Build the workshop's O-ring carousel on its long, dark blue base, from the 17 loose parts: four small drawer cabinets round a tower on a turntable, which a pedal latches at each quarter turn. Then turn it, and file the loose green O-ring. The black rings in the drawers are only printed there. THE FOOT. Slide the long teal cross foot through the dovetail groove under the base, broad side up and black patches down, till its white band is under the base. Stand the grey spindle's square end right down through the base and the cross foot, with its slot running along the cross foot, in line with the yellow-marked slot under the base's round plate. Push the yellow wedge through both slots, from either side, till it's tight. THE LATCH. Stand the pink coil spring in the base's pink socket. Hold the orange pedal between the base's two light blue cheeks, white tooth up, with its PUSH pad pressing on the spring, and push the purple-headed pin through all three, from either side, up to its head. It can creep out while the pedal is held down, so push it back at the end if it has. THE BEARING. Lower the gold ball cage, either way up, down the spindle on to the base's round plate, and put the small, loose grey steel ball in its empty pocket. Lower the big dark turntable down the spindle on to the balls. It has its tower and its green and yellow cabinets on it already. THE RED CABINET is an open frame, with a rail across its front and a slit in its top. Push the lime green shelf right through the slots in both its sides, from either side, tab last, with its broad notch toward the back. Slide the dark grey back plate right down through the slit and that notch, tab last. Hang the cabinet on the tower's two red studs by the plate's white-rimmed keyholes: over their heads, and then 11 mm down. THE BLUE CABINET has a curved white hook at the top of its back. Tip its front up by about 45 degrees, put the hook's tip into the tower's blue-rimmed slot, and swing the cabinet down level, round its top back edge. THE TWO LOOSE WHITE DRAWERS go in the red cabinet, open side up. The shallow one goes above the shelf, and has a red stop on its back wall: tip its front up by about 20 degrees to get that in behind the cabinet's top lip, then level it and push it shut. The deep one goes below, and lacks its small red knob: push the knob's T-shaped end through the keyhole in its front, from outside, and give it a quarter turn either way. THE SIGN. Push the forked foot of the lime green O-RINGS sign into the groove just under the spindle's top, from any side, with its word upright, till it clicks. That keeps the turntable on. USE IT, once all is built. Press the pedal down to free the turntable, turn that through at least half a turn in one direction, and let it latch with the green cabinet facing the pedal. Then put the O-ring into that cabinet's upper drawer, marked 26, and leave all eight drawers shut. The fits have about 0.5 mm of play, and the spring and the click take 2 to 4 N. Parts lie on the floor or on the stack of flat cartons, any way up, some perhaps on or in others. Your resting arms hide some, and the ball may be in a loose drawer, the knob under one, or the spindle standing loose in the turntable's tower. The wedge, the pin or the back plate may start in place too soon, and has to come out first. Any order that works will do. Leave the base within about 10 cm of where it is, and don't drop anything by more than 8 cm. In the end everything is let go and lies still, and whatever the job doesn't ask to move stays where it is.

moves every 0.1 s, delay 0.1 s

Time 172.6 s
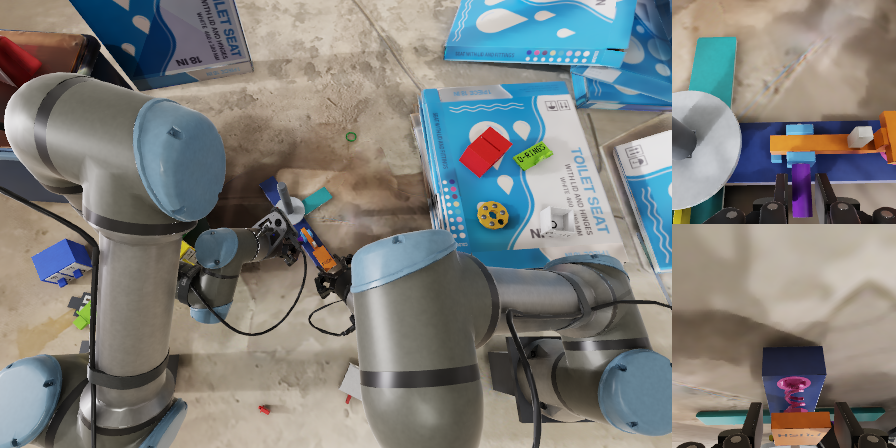C571 R496722301457571556419498441050 L476725316542586530558500418028

L494487495
L487475491
L483466487
L483466488
L490479492
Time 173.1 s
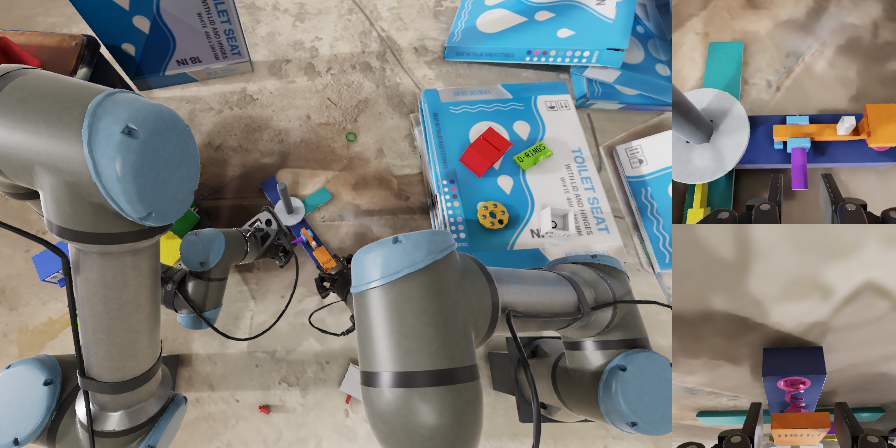C571 R496722301457571556419498441050 L472716313542586530558500418028

L496491497
hold
hold
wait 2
R509484488500500500537
R518467476500500500537
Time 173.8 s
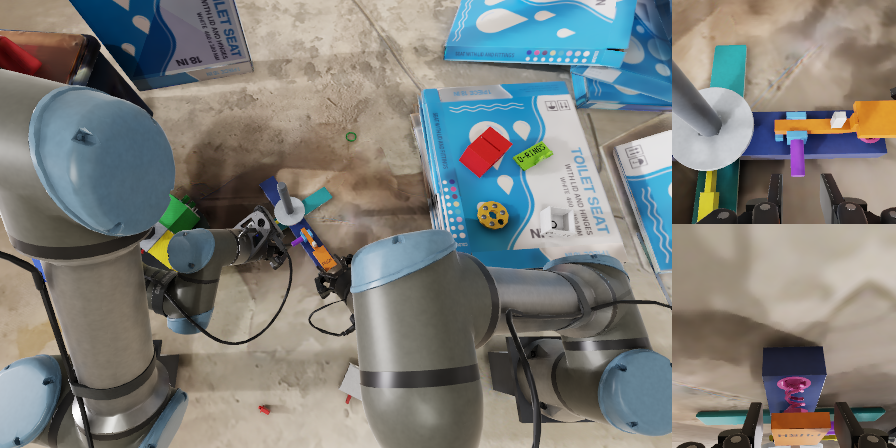C571 R497722301457571556419498441050 L470712312542586530558500418028

R519450474498505500537
R513445482497510499524
R505440492496517499512
R502439497496519499500
R499438500496521500500
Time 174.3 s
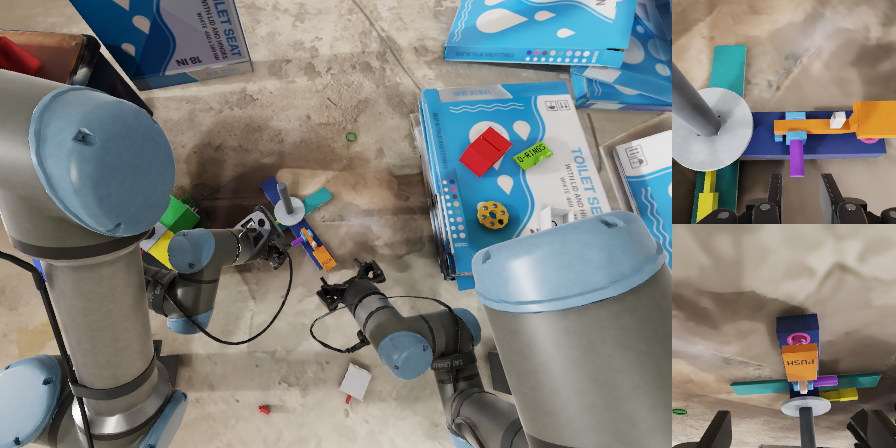C571 R503697293470574560410498456087 L470712312542586530558500418028

R500439500496520499500
R500461500498513500500
R500483500499505500500
hold
hold
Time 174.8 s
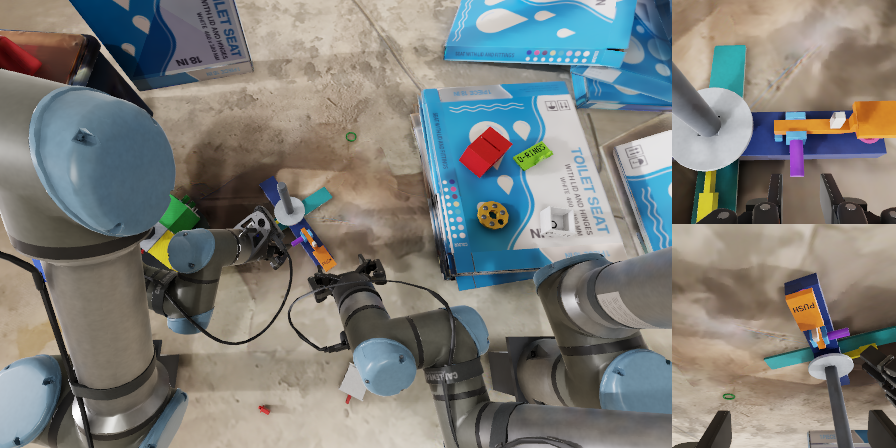C571 R504682293481576562404498473087 L470712312542586530558500418028

hold
R506501505499503500500
R523506519499510500500
R550512537499520499500
R578518551500528498500
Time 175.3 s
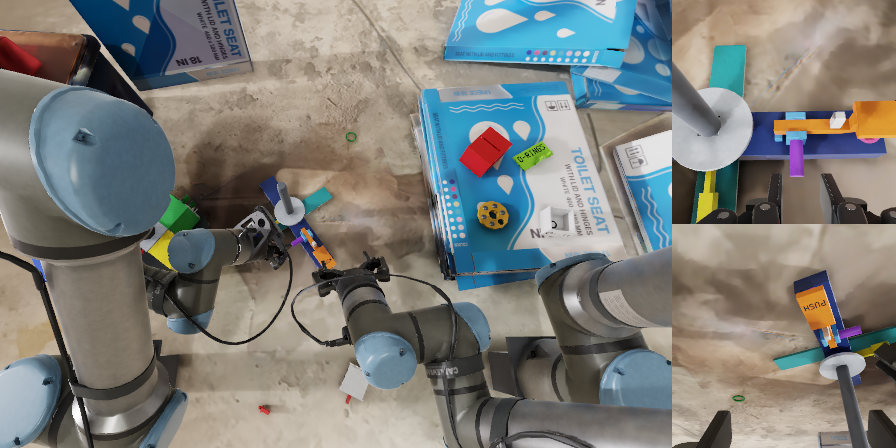C571 R511684299488577563401498483087 L470712312542586530558500418028

R600520556500535498500
R617521553501540498500
R627518543502542498500
R629515530504541498500
R622511517505538497500
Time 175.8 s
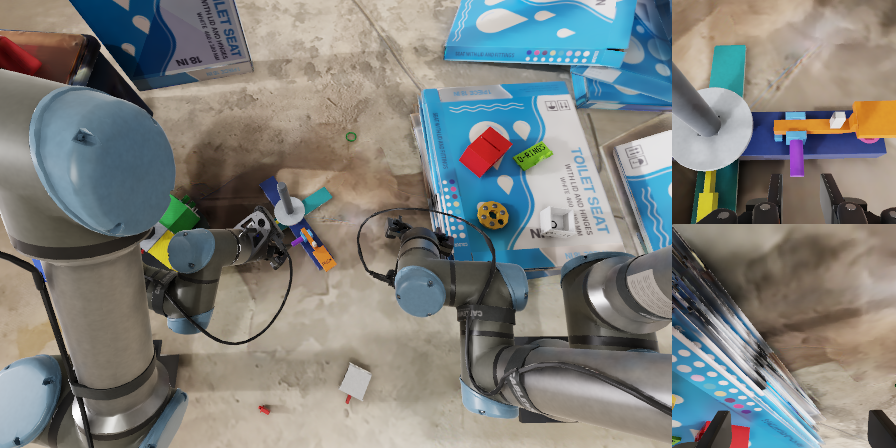C571 R564693321529575559410501543087 L470712312542586530558500418028

R607508506505533497500
R584505499504526497500
R553503497502517499500
R523501498501508499500
R505500499
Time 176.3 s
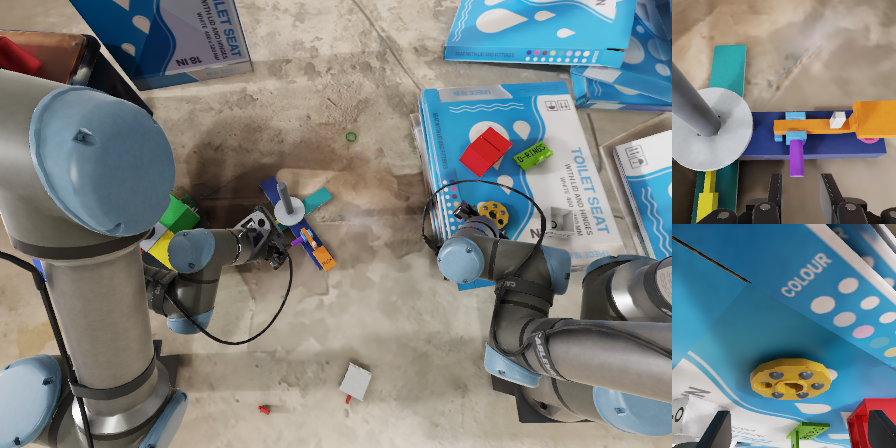C571 R597695322552570548431501572087 L470712312542586530558500418028

hold
hold
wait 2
R503504503
R506508506
R509511508
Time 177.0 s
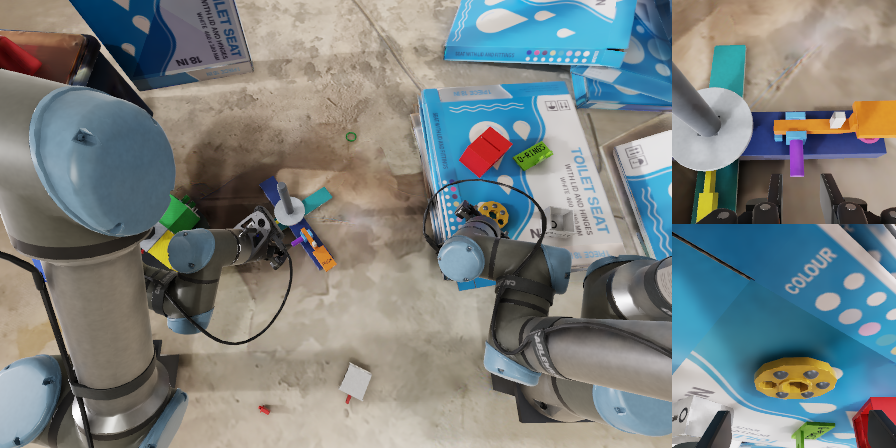C571 R598696323553570548432501573087 L470712312542586530558500418028

R509511508
R506507505
R506507504
R506506504501499500500
R507508505
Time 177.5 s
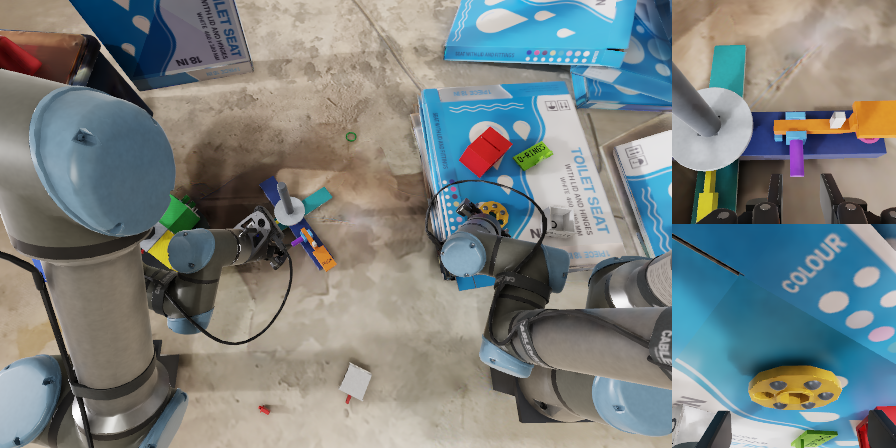C571 R601700326552570548432501573087 L470712312542586530558500418028

R506506505
R506506504
R505506504
R505505503
R504505503
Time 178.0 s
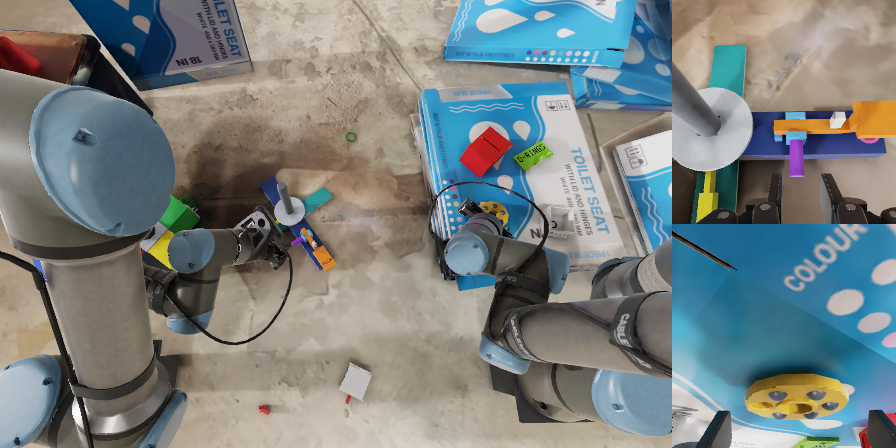C571 R603703328552570549431500572087 L470712312542586530558500418028

R504504503
R504504503
R504503503
R503503502
R503503502
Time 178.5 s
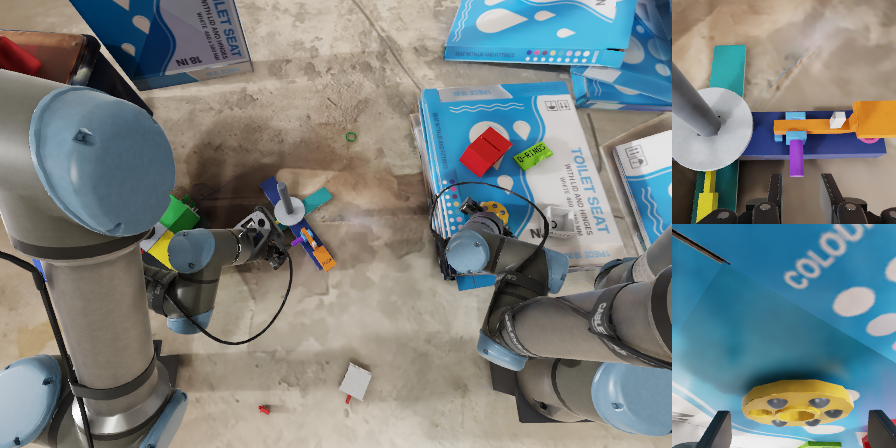C571 R604705329552570549431500572087 L470712312542586530558500418028

R502502502
R503502502
R502502502
R502502501
R502502501
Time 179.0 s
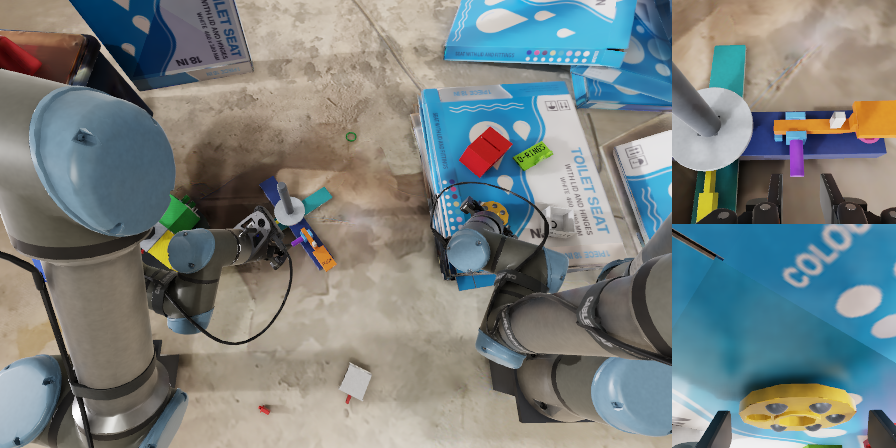C571 R605706330552570549431500572087 L470712312542586530558500418028

R502502501
R503502502
R502502502
R502502502
R502502501
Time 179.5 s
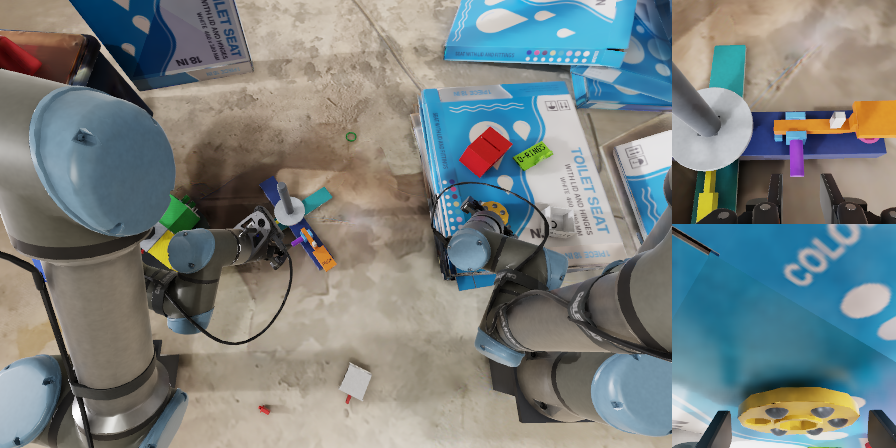C571 R606707330552570549431500572087 L470712312542586530558500418028

R502502501
R502502501
R502501501
hold
hold
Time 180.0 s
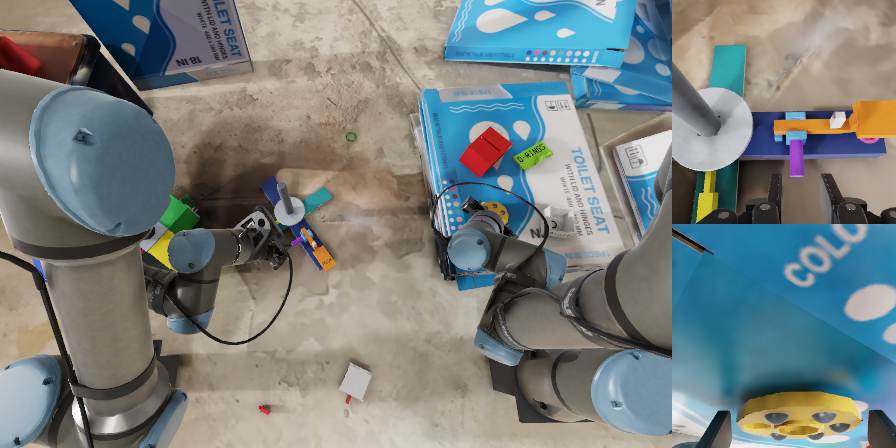C571 R606707331552570549431501572087 L470712312542586530558500418028

hold
hold
R500500500500500499460
R500500500500500499460
R500500500500500500460
R500500500500500500460
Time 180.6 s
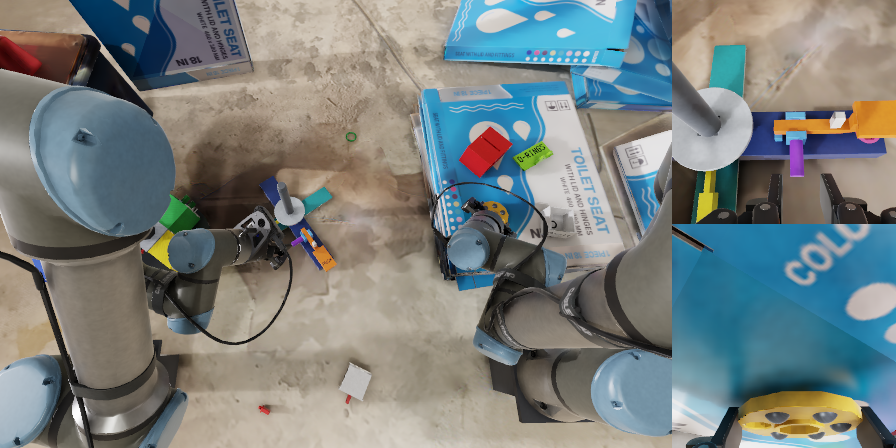C571 R606707331553569549431501572076 L470712312542586530558500418028

R501500500500500500460
R501500500500501500460
hold
hold
hold
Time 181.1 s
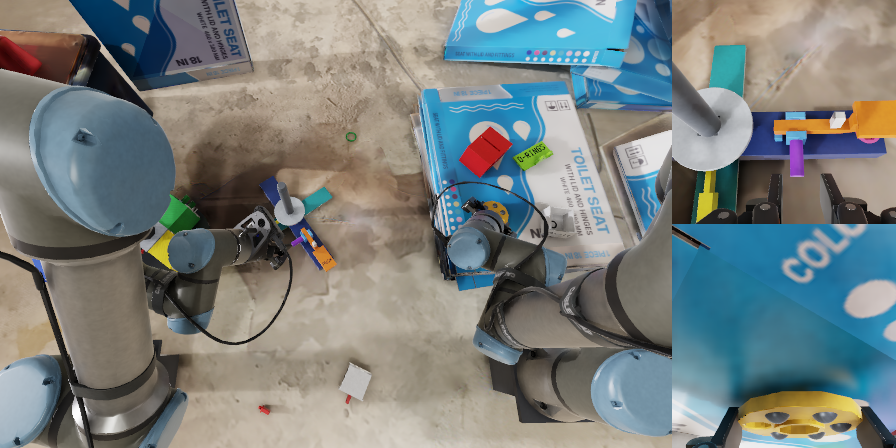C571 R607707331553569549432501573076 L470712312542586530558500418028

hold
L486481498499499503500
L472463496497499506500
L462447495497499508500
L462448496497499508500
L462448495498499508500
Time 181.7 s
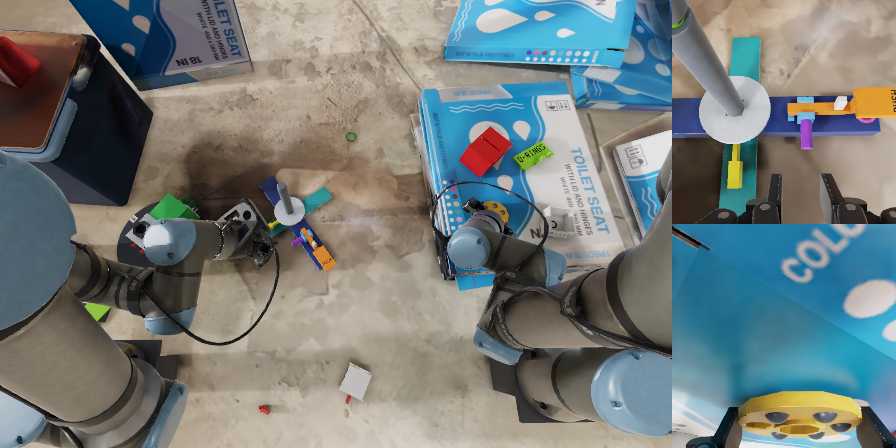C571 R607707331553570549432501573076 L461699310536589527558501419028

L462448495497499508500
L462448494497499507500
L462447496497499507500
L462448495497499508500
L462447495497499508500
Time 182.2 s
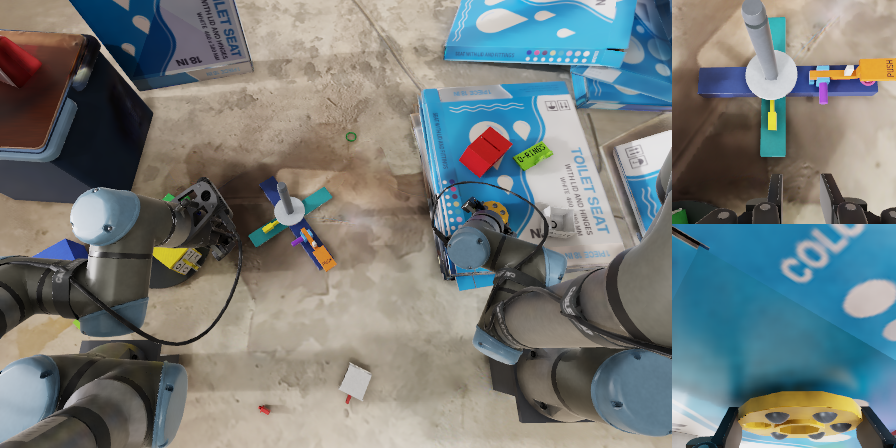C571 R607707331553570549432501573076 L443676307524594522559504420028

L476467497499499505500
L490486500
hold
hold
hold
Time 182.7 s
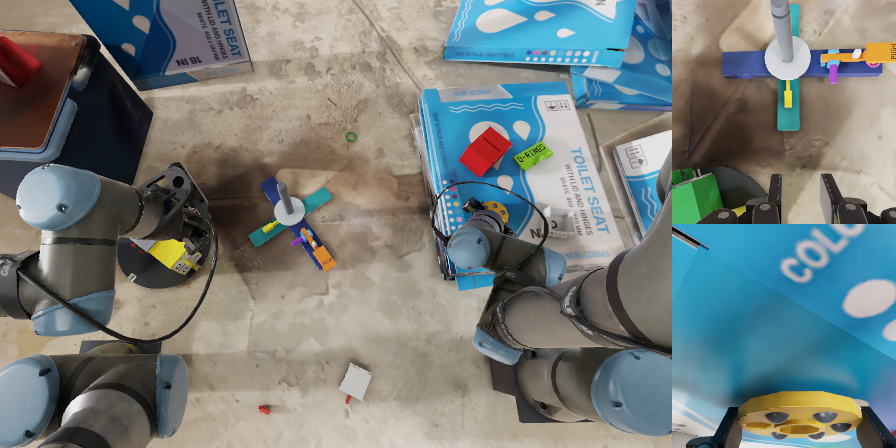C571 R607707331553570549432501573076 L436665306519596521560506420028

hold
L485502499497500504500
L453506496489500511500
L425506490482501516500
L431503487483502514500
L464500491491502507500
L491499497
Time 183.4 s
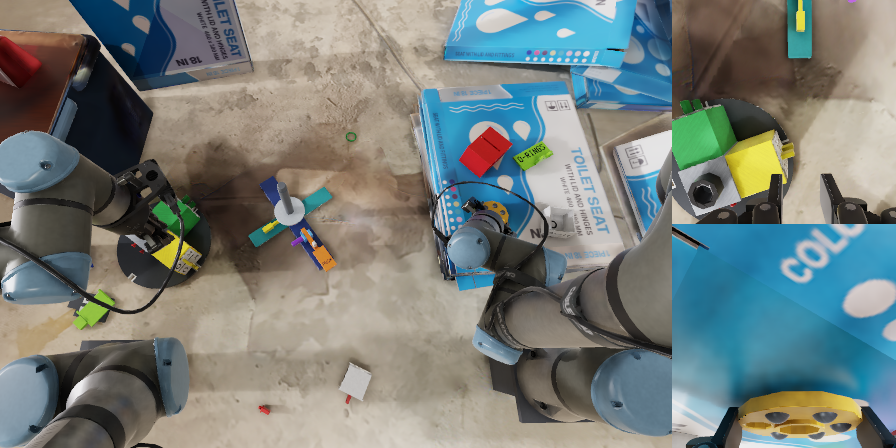C571 R607707331553570549432501573076 L414667302503600502558500419028

hold
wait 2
R500482500500499500490
R500463500
R499449500499493500490
R499450500498489501490
